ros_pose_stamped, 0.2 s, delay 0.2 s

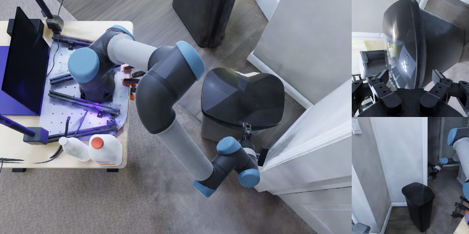R 633 -188 680, 12 75 -66, -10 -65 -75, 85. Camera 328 -495 1929, 1 29 -96, 100 0 1
pose: {position: {x: 0.6327, y: -0.1885, z: 0.6805}, orientation: {x: -0.907, y: 0.072, z: -0.033, w: 0.413}}
gripper: {position: 0.0848}

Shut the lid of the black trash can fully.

pose: {position: {x: 0.6327, y: -0.1978, z: 0.6962}, orientation: {x: -0.908, y: 0.071, z: -0.037, w: 0.411}}
gripper: {position: 0.0850}
